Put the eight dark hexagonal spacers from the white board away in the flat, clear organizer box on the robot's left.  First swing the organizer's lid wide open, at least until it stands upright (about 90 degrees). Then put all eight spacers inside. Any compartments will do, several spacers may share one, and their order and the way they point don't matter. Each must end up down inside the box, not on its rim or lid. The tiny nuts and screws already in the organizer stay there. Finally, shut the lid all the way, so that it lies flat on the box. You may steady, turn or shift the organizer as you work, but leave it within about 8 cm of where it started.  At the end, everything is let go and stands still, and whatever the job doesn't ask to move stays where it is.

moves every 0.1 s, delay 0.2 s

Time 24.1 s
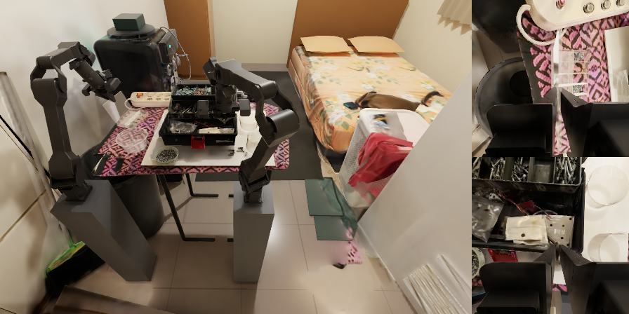C545 R485623431493592538599502513004 L357634481532594514593472476001

R427491556512478502496
R422495554513478502496
R419500550514478502496
R417505544514479502496
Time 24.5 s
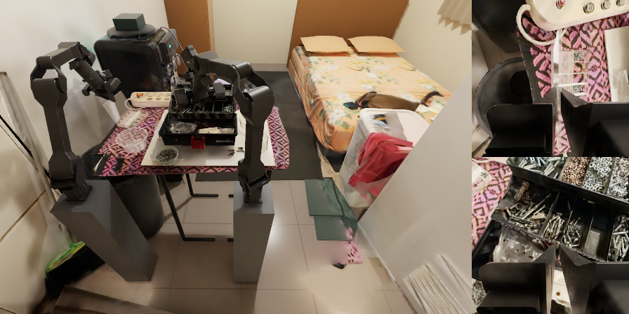C545 R457620454477585548591501541004 L357634481532594514593472476001

R418509538514480502496
R420513532514480501496
R424515525514481502496
R430518518514483502496
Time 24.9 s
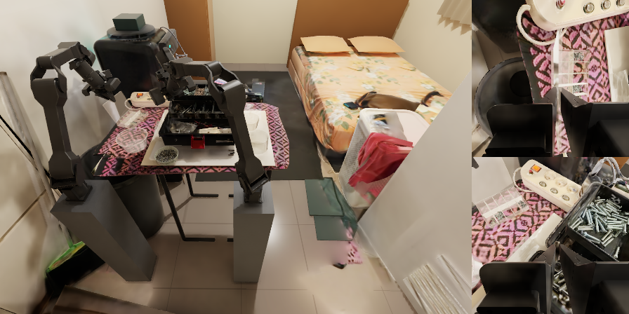C545 R424624470459575553575494566004 L357634481532594514593472476001

R437519512513485502496
R444518507512487501496
R454517504510489501496
R463514501508491501496
